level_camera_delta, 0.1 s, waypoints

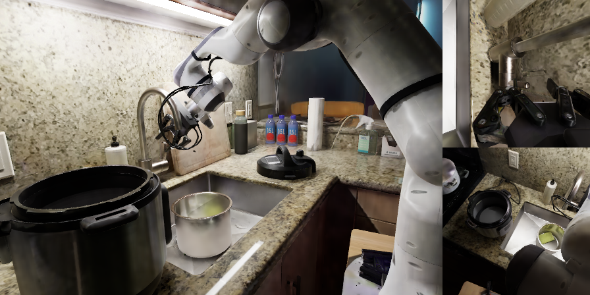R -231 208 967, -73 68 8, -59 -68 43, 60. Camera 354, -1 23 97, 100 3 0

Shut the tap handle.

R488493510500498502499
